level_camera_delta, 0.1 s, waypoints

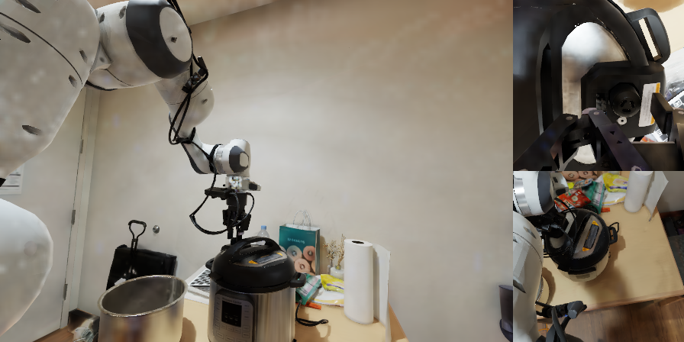R -71 185 753, -1 100 1, -67 -2 74, 48. Camera 487, 0 -8 100, 100 -4 0

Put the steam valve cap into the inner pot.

R500500499500500500453
